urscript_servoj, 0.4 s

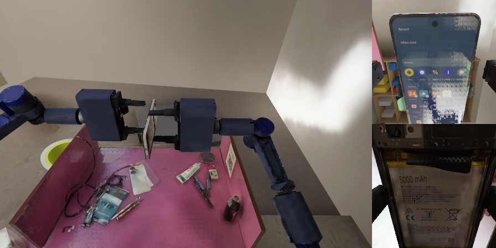R joints -17 98 80 -74 85 79 24, 658 70 430, -2 100 -2, 0 -2 -100, 75. L joints -11 71 -42 -64 -133 60 -20, 699 113 430, 2 -100 0, -1 0 100, 82. Base. Camera 292 -1 710, 81 -2 -59, 0 -100 3
servoj([-0.2900, 1.7110, 1.3888, -1.2891, 1.4749, 1.3782, 0.4248]) # right
rq_move(20) # right
servoj([-0.2004, 1.2338, -0.7386, -1.1135, -2.3278, 1.0556, -0.3570]) # left
rq_move(0) # left
set_base([0.000, 0.000, 0.0000])

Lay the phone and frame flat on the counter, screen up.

rq_move(55) # right
servoj([-0.1921, 1.2386, -0.7315, -1.1311, -2.3332, 1.0208, -0.3629]) # left
set_base([0.000, 0.000, -0.0006])
